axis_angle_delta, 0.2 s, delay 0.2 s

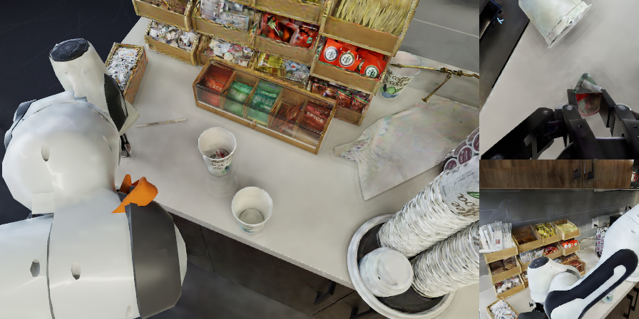R 472 395 29, -1 -1 -100, 81 59 -2, 28. Camera 196 -82 848, 41 22 -88, 46 -89 0

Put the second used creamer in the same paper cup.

position: 0.3 -1.3 5.9; rotation: 0.80 -0.59 0.03 0.8; gripper: 0.0
